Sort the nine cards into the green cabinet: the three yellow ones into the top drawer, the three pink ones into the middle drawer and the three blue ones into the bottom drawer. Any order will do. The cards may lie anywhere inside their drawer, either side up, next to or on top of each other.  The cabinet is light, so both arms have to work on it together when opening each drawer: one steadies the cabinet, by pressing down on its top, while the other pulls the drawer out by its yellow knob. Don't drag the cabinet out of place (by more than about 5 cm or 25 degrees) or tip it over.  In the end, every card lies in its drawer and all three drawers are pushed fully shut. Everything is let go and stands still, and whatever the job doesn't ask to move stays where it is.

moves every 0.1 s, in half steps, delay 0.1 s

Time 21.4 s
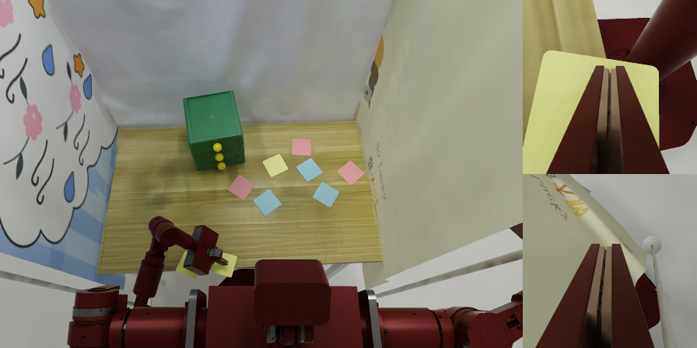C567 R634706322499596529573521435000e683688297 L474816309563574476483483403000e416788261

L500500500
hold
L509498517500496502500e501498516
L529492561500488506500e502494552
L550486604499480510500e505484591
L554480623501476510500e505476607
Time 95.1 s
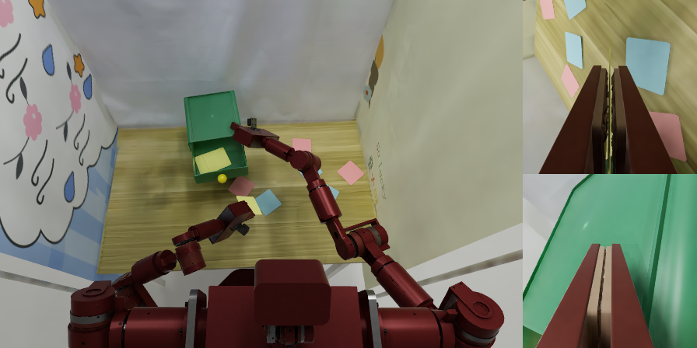C567 R479768416428534560562570535000e566753310 L497784343560567544446574460001e404779288

R500504498
R502504498 L508448545507498489500e510490529
R502504498 L518342618523498470500e525466582
R500504500 L518316622527500466500e531458591
L510404555513500483500e516478545
R500504498 L501480508
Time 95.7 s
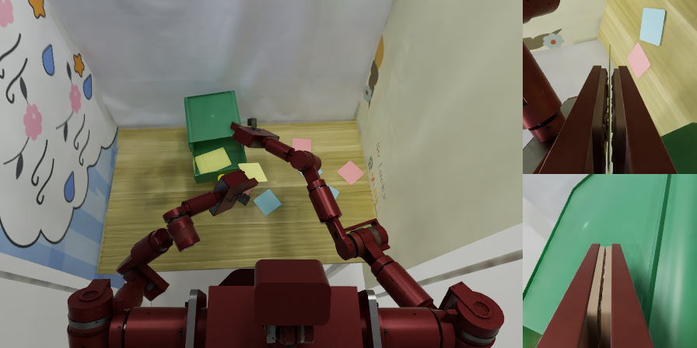C567 R479768416428534560562570535000e566753310 L499756362570548552462587470001e408775297

R500504498
R500504500
R500504500
R500504498
R500504498
R500504498
R500504498
R500504500 L469512536493492509500e492484523
R500504500 L391524604476476524500e470448568
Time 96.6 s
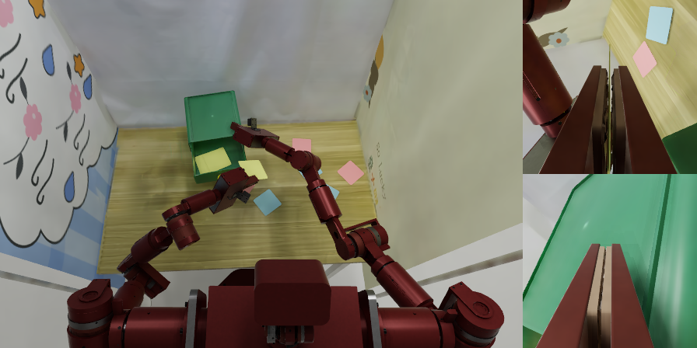C567 R479768417428534560562570535000e566753310 L497758364568552552460585467001e407772302

L334506635466466527500e456420593
R500504498 L364482597474472518500e464430571
R500504498 L445484536490488505500e484468529
R500504498 L493494507
hold
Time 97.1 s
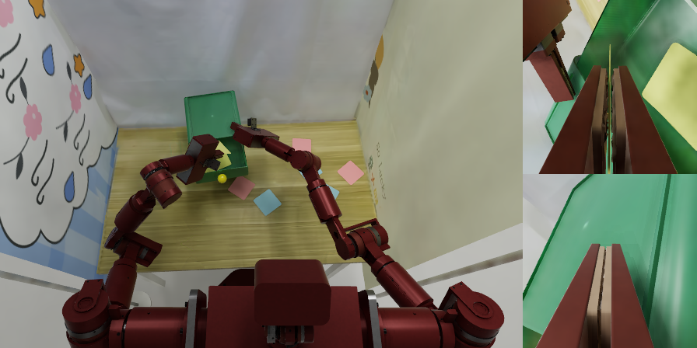C567 R479768417428534560562570535000e566753310 L471758384549570552458571444001e402761314

R500504498
R500504498
R500504500
R500504500
R500504498
R502504498
L507526509490490499500e514506499
R500504500 L518578524472470496500e541516495
R500504500 L522588522470468494500e545518492
R500504498 L513542507486486497500e523510494
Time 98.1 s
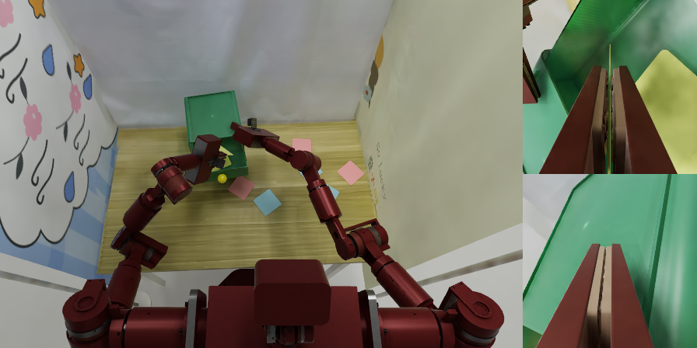C567 R479768416428534560562570535000e566753310 L474770388543576548470563428001e405762314

R500504498 L502508500
R500504498
hold
R500504500
R500504500
R500504498
R500504498
R500504500
L500500500502500500530
R500504498 L500500500500500500530
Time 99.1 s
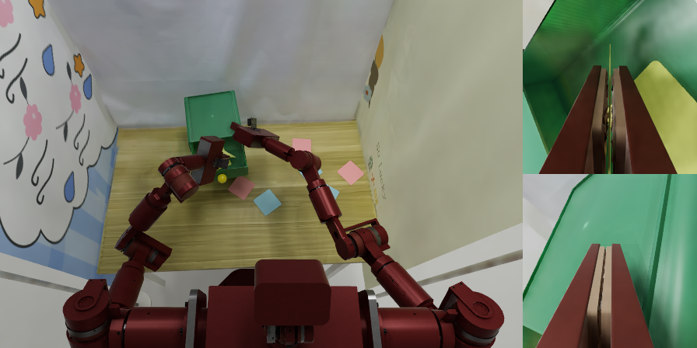C567 R479768417428534560562570535000e566753310 L475771388543576548471562427020e408763313

R500504498 L500500500500500500509
R500504498
R500504498
R500504500
R500504500 L482460478
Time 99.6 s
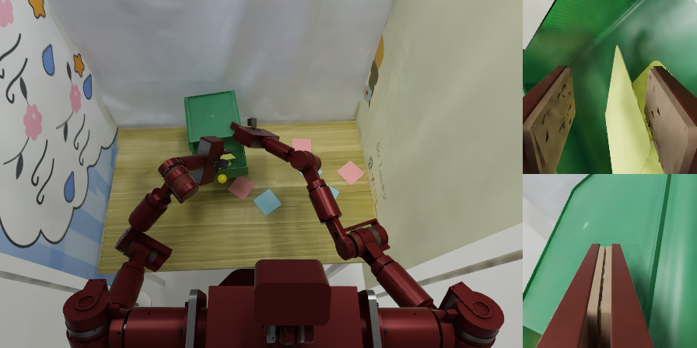C567 R479768416428534560562570535000e566753310 L475772388543577548471562427030e407762314

R502504498 L461422457
R502504498 L467408465500500500470
R500504498 L478408476500500500470
R500504500 L489448489
L498486500
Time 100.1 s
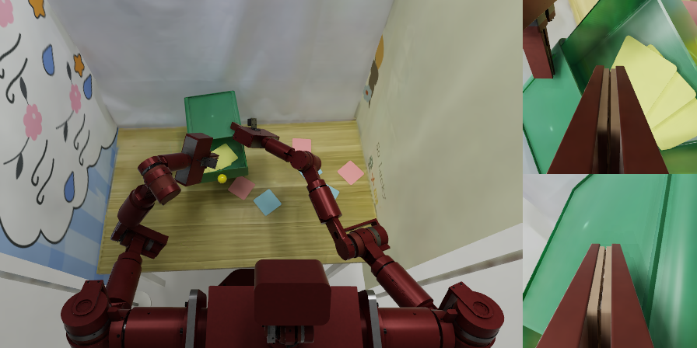C567 R479768416428534560562570535000e566753310 L468751380543576549471563427000e406756319

R500504498
R500504498
R500504498
hold
R500504500
R500504500
R500504498 L502508498500496498500e503510492
L511524493497484486500e512536473
L519544486492470471500e523566444
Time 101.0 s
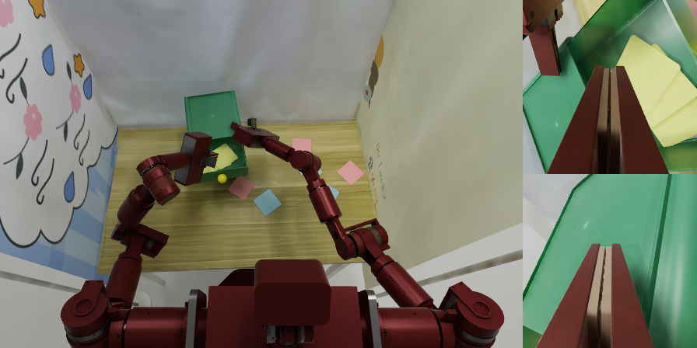C567 R479768416428534560562570535000e566753310 L469754380543575550478563425000e408760315

R500504500 L522556476491460461500e531586416
R500504500 L515556467490452455500e535592392
R500504498 L501552462488446451500e540586377
R500504498 L487544459486446453500e539572371
R500504498 L477534460487452457500e534552382
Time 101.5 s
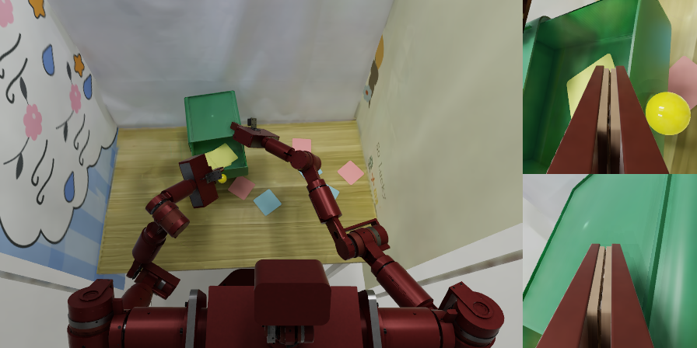C567 R479768416428534560562570535000e566753310 L471766371545561565541551424000e415779291

L475522466493462467500e526536402
R500504498 L482514478493478481500e517518439
R500504500 L495508492497492494500e506506478
R500504500
hold
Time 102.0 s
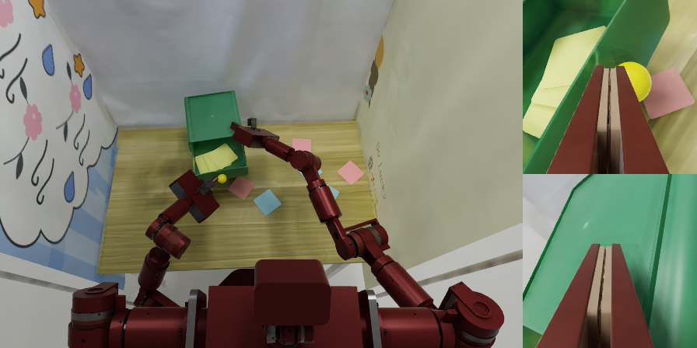C567 R479768416428534560562570535000e566753310 L467769367542557571562539432000e420786273

R500504498
R500504498
R500504498
R500504498
hold
R500504500
R500504500 L488522497497488494500e498508470
R500504498 L465560487491468483500e499516414
R500504498 L461568481489466485500e502514406
R500504498 L481536486494486496500e502504454
L496508496
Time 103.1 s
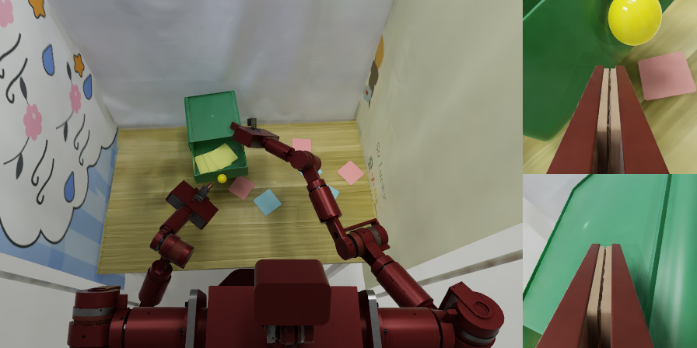C567 R479768416428534560562570535000e566753310 L461780364533558575577530443000e420788262

hold
R502504500
hold
R500504498
R500504498
R500504500
R500504498
R500504498 L501502516e501498514
R500504500 L497508558500502504500e492496550
R500504500 L487510605e483488589
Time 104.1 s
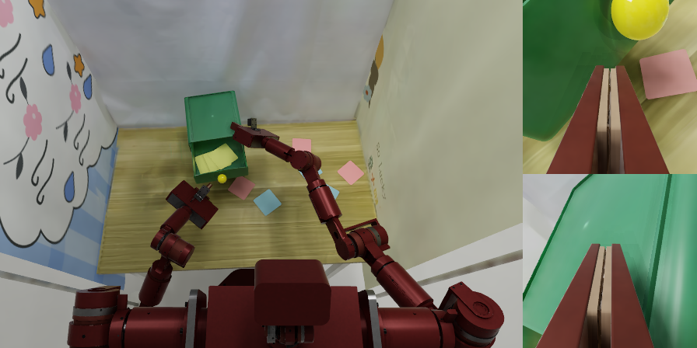C567 R479768416428534560562570535000e566753310 L461781369533558574576530442000e419787266

R500504498 L477504637e477478609
R500504498 L467492640e475468610
R500504498 L464482619502498496500e478466593
L476482576502496496500e487476559
R500504500 L492490529e496490524
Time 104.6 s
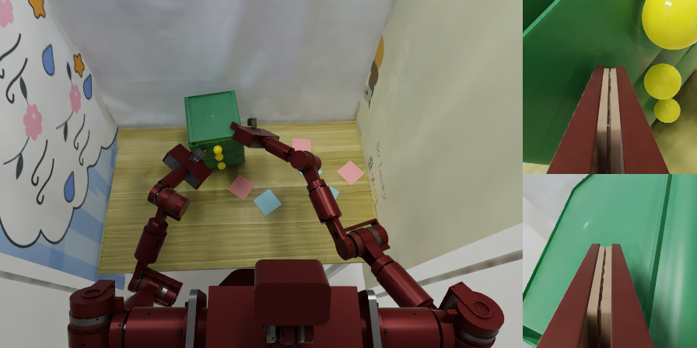C567 R479768416428534560562570535000e566753310 L454780400533557575577530443000e415782288

R500504498 L498496506
R500504498
R500504498
R500504498
R500504498
R500504498
R500504500
hold
R500504498 L507470468
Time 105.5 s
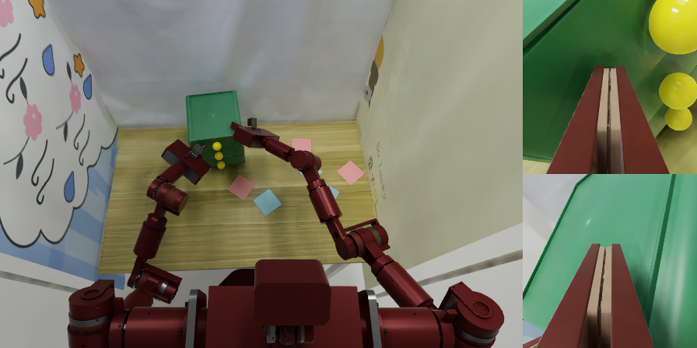C567 R479768417428534560562570535000e566753310 L453780401533557575577530444000e415781290

R500504498 L513440437
R500504498 L509464461
R500504498 L503492492
R500504498
R500504500
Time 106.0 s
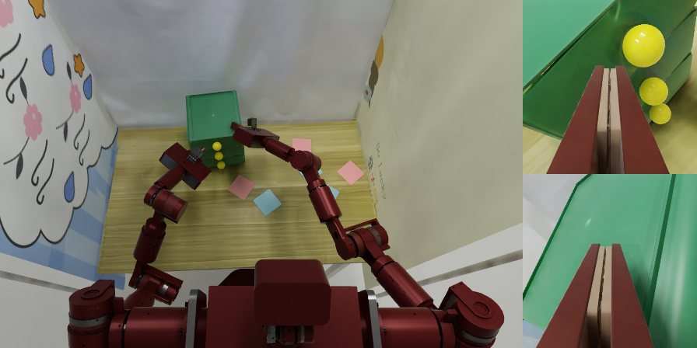C567 R479768417428534560562570535000e566753310 L455772394533557576577530444000e415781290

R500504500
R500504498
R500504498
R500504498
L516508499498506500500e500498502
L556528497494518502500e501496508
L605552490492532501500e503492514
R500504500 L640574479488542501500e507490519
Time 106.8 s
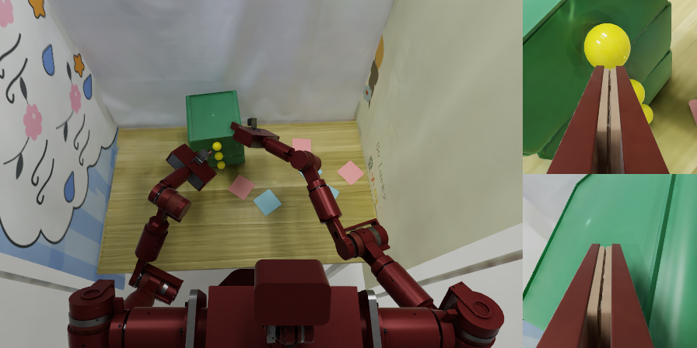C567 R479768416428534560562570535000e566753310 L467779392542560568568528433000e416780292

R500504498 L653594464484548503500e510486525
L653604448482548501500e510484527
R500504500 L638610437478542498500e510484525
R500504500 L612610435478536498500e512484525
R500504498 L583600443480528498500e510484523
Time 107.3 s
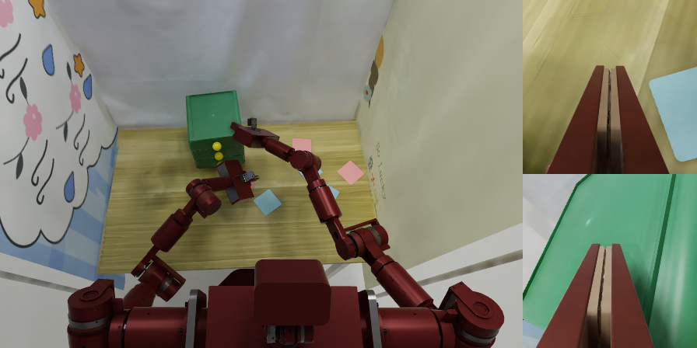C567 R479768417428534560562570535000e566753310 L505808378564570533534513407000e418776297

R500504498 L558584453482520499500e509486519
L535562467488512499500e507490515
R500504498 L518536481494504500500e503494506
L506512495e502498502
R500504500
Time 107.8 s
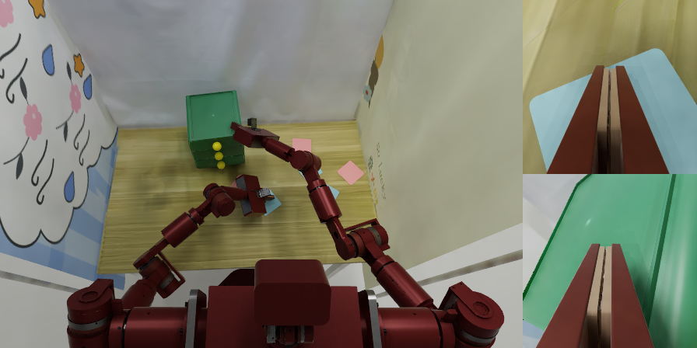C567 R479768416428534560562570535000e566753310 L515822370567572519524503403000e420774301

R500504500
R500504498
R500504498
R500504498
R500504498
R500504498
R500504500
L502506504500502502500e501494508
R500504498 L503514508503506506500e505488516
R500504498 L503514510505506506500e505488514
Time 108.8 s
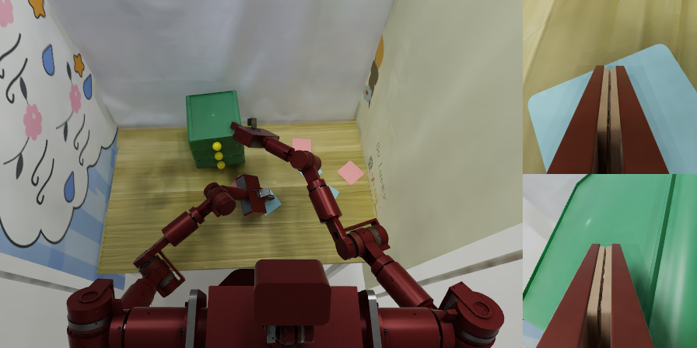C567 R479768417428534560562570535000e566753310 L515823371566572519523505403000e420773302

L500508506e502494506
R500504498
hold
R500504500
R500504500
R500504498
R500504498
R500504498
R500504498
R500504500 L497502494e498504496
R500504500 L486502481494502500500e495510486
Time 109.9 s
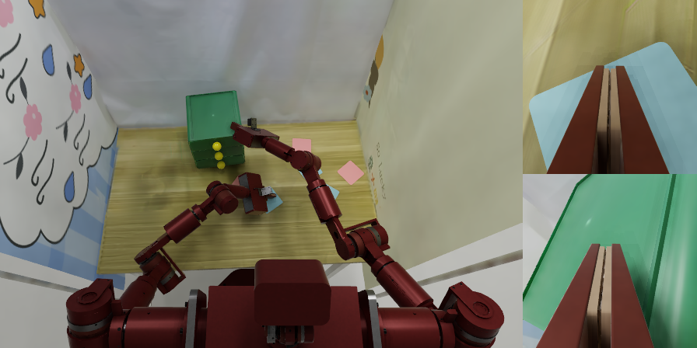C567 R479768417428534560562570535000e566753310 L516823372566573520521507402000e420773302

L471504464488506497500e490520473
R500504498 L456504448486508495500e483528459
R500504498 L439502435484508495500e478534444
R500504498 L422502425484510495500e477538434
R500504498 L406500418485512493500e476538426
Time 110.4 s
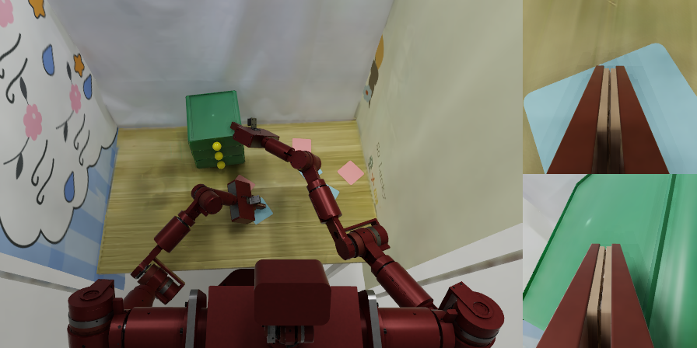C567 R479768417428534560562570535000e566753310 L502823357570571505513495401000e416779291

R500504498 L393500411487512491500e475534418
R500504498 L383502406489510491500e475532412
R500504500 L376504400491510493500e479526412
R500504500 L376504398492510495500e481520414
L384502398492508495500e484514420
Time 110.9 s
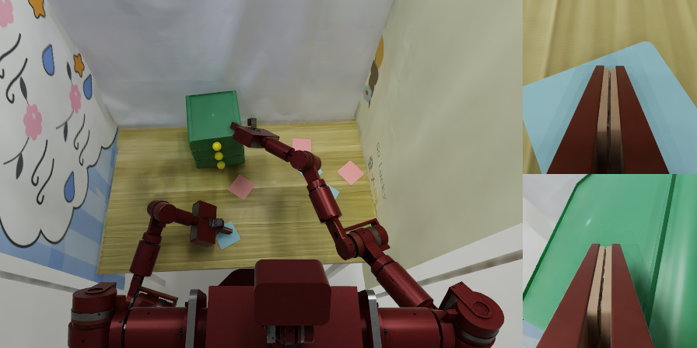C567 R479768417428534560562570535000e566753310 L470823332575566491501485401000e411787269

R500504498 L396502403494506498500e488510427
R500504498 L412502417496504500500e489506439
R500504498 L437500437496504500500e492502455
R500504498 L463502461e496500474
R500504498 L485502485e499500488
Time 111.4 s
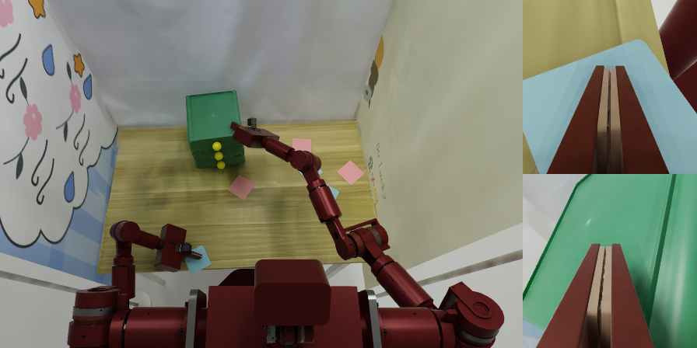C567 R479768416428534560562570535000e566753310 L450823313575564485496482402000e408789255

L498500496
R500504500
R500504500
hold
R500504498
R502504498
R500504498
R500504498
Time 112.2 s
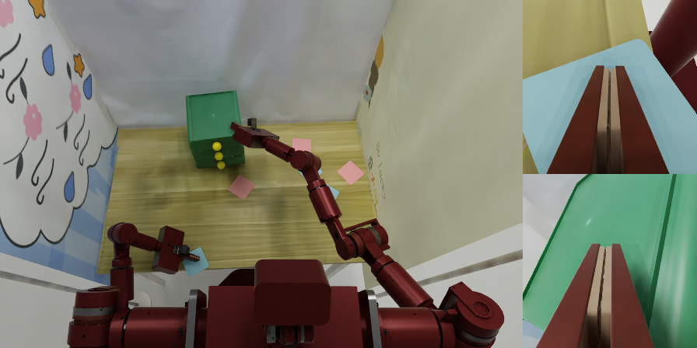C567 R479768416428534560562570535000e566753310 L449823312575564485496482402000e408789254

R500504500
R500504500 L490502497
R500504498 L480500494
R500504498 L481500492
R500504498 L482502495
R500504500 L484500495
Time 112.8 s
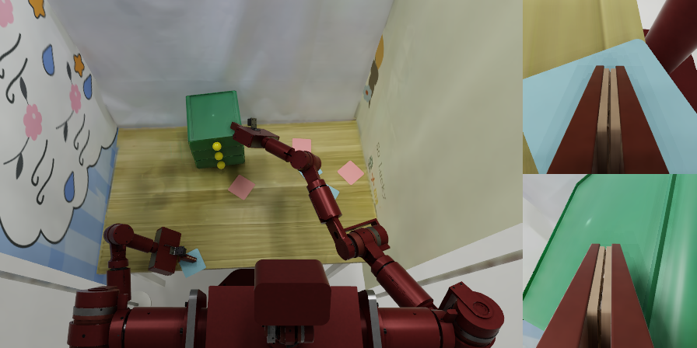C567 R479768416428534560562570535000e566753310 L446823311575564485496482402000e406789254

R500504500 L490500497
R500504498
R500504498 L500470500
R500504498 L500440500
R500504498 L500462500
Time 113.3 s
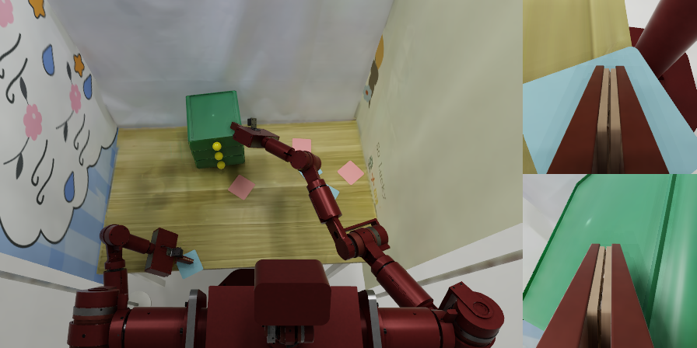C567 R479768416428534560562570535000e566753310 L444817310575564485497480402000e405788254

R500504498 L500492500
R500504500
R500504500
hold
R500504498
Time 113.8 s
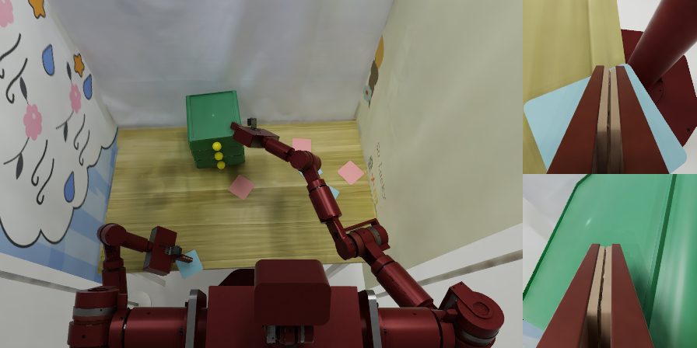C567 R479768416428534560562570535000e566753310 L444816310575564485497481402000e405788255

R500504498
R500504498
R502488500511500491500e498506494
R506458500530502476500e497512488
R504450496534502475500e499514488
R500474498517500487500e500506494
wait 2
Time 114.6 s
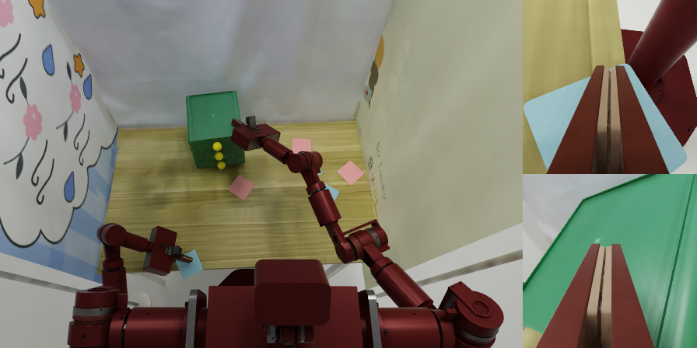C567 R480762416433533567572553546000e566757306 L444816310575564485497481402000e405788255

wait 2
R518508497502504502500e501516484
R562528497508514505500e504550448
R603548494510522503500e506568420
R595548494506520500500e506552430
R543526495502508500500e503522468
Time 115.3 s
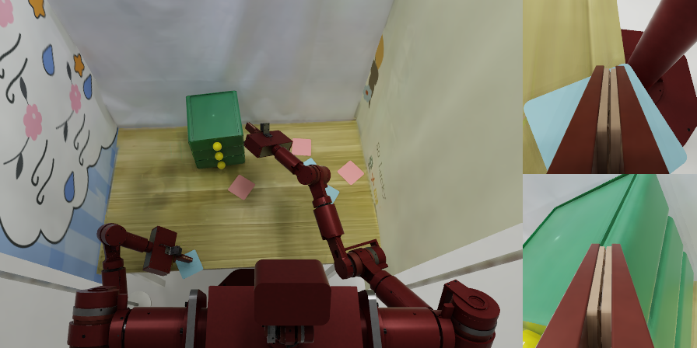C567 R496770415441528576576552540000e566764297 L444816310575564485497481402000e405788255

R508506499
hold
hold
hold
R510510497500502500500e501506492
R537536491500506496500e504520472
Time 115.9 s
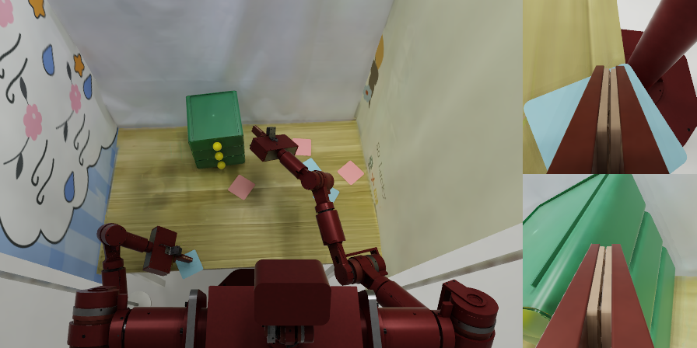C567 R498770415442527577576551539000e567768291 L444816310575564485497481402000e405788255

R572572480499512490500e510534449
R603602462497518484500e516546423
R627622444498520478500e522550401
R643630423496522472500e523544386
R652628406492522469500e524536376
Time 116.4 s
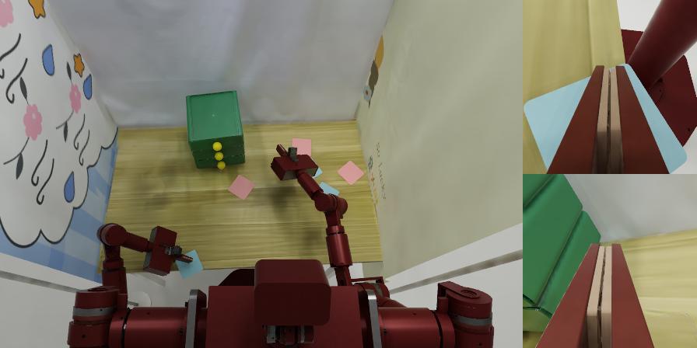C567 R527797403461536585589537525000e571777272 L444816310575564485497481402000e405788255

R651616394493518465500e524524376
R639598391493514465500e522512381
R617576399492512469500e518502397
R587550419494508475500e514496421
R552528450497504486500e510496453
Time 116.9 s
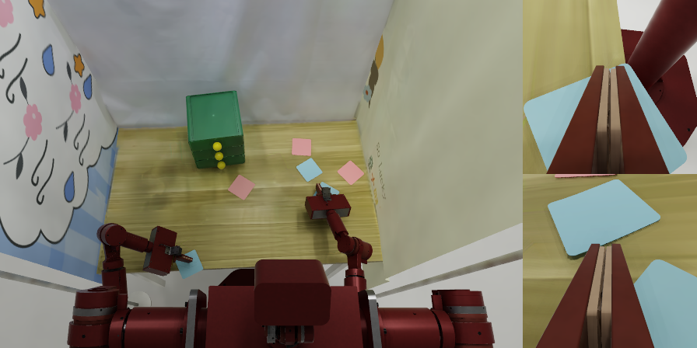C567 R561820377485549586599510512000e576781245 L444816310575564485497481402000e405788255

R520512480e503498482
R502502496
hold
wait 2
R506506504503494488500e514506503
R517514511511486465500e540518505
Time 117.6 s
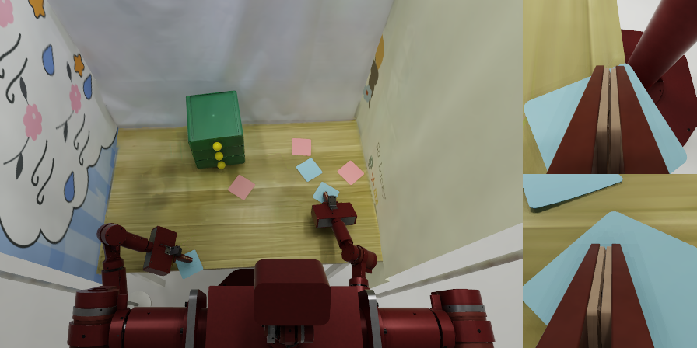C567 R565822375487549586599504513000e578782240 L444816310575564485497481402000e405788255

R519514512511486463500e544518506
R508508505505492482500e522508502
hold
R500504498
hold
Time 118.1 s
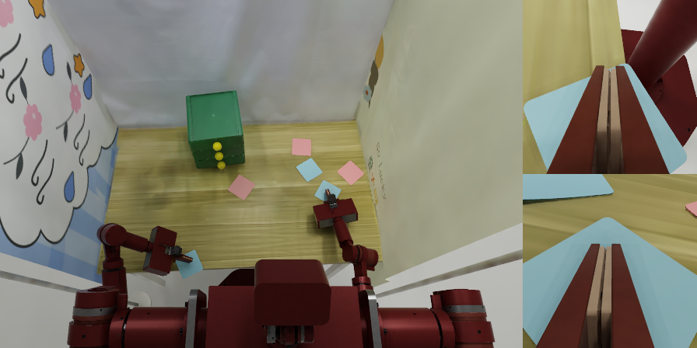C567 R567822377489545589597487518000e584784241 L444816310575564485497481402000e405788255

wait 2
R489502493496498500500e498498496
R460502473492488501500e505500488
R424502446488476503500e518502477
R398504417482466505500e527504470
R385504390476460504500e531502466
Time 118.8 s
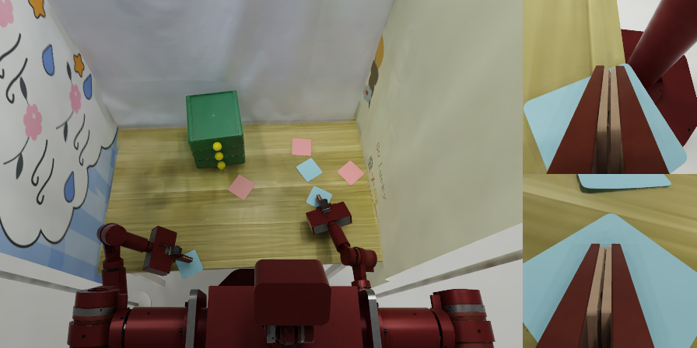C567 R552822366474553581593491535000e587784237 L444816310575564485497481402000e405788255

R380506366474458504500e535502463
R392506353474458502500e535500463
R412506354474462500500e531498468
R436504378480468500500e524498474
R464504423488480499500e517498483
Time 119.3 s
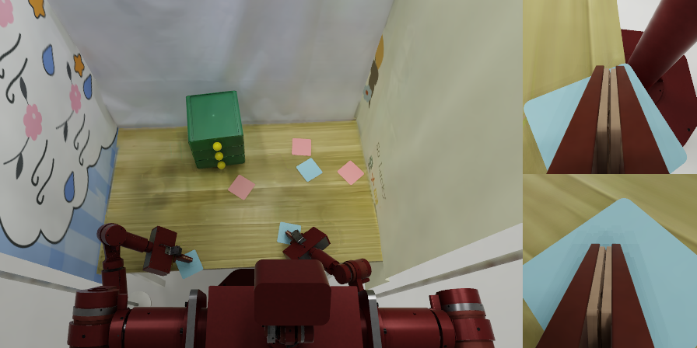C567 R525823331449568553574504567000e594784229 L444816310575564485497481402000e405788255

R488502469494494500500e506500495
R498502494
hold
hold
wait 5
R500472498
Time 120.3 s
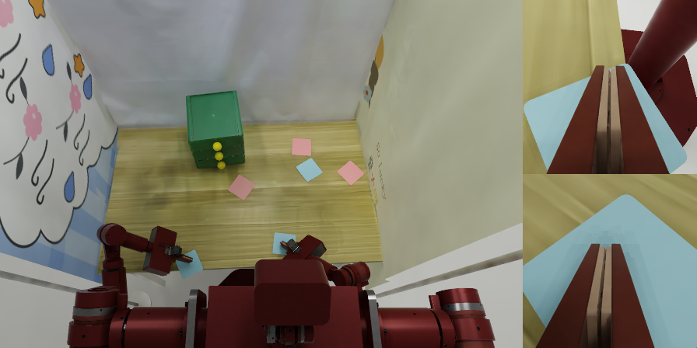C567 R524823327447569550572506569000e595784228 L444816310575564485497481402000e405788255

R500442498
R498462500
R498492500
hold
hold
